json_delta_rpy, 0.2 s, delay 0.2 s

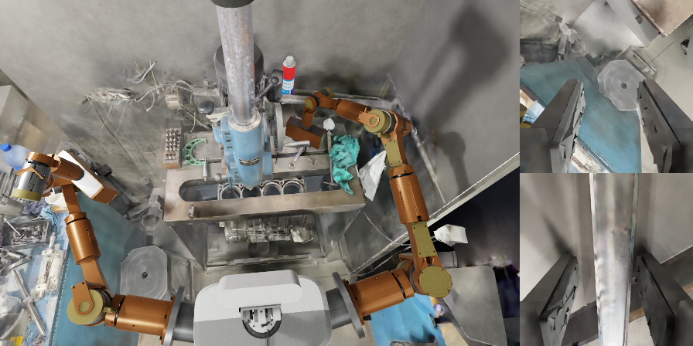R 632 -235 13, -1 0 -100, -56 -83 0, 26. L 355 444 304, 27 1 -96, -68 -71 -20, 23. Camera -84 -1 1084, 49 -3 -87, -8 -100 -1

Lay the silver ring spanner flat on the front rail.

{"right": {"position": {"x": 0.1, "y": 0.9, "z": -0.2}, "rotation": {"roll": 0.0, "pitch": 0.0, "yaw": 0.5}, "grip": 0.00}, "left": {"grip": 0.27}}
